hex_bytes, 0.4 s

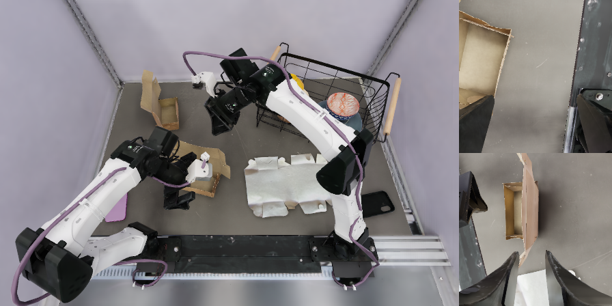R -64 594 416, -73 69 1, 27 27 92, 30. L -150 700 255, 56 83 -6, 6 -11 -99, 91. Camera 850, -3 87 48, 100 4 0

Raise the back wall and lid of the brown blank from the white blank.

7F8803808800800800ABC8057F97FC7F98057FD000
